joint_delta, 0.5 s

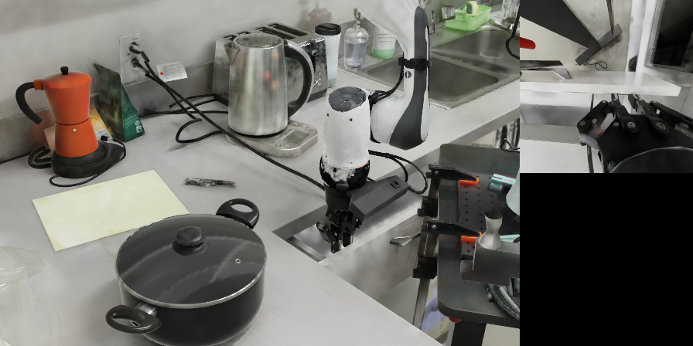R joints -31 45 20 -138 -91 163 109, 368 19 -43, -4 -4 -100, 58 81 -6, 29. Camera 276 1111 751, 21 -84 -50, -97 -24 0

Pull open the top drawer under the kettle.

R463401546436639498378515
